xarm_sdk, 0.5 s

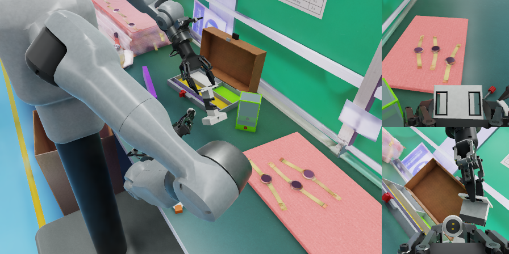R 338 -76 150, 80 61 -1, 44 -56 70, 29. L 421 -39 199, 7 -81 -59, -100 -9 1, 70. Camera -64 -776 793, 38 65 -66, 87 -50 0
right.set_servo_cartesian([338.1, -75.7, 150.2, 91.1, -45.8, 126.5])
right.set_gripper_position(276)
left.set_servo_cartesian([421.1, -38.7, 199.1, 179.0, -54.1, -84.2])
left.set_gripper_position(665)

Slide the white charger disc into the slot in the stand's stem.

right.set_servo_cartesian([397.1, -121.1, 184.2, 74.5, -55.9, 114.9])
right.set_gripper_position(146)
left.set_servo_cartesian([421.4, -38.9, 199.1, 179.2, -54.1, -84.3])
left.set_gripper_position(519)
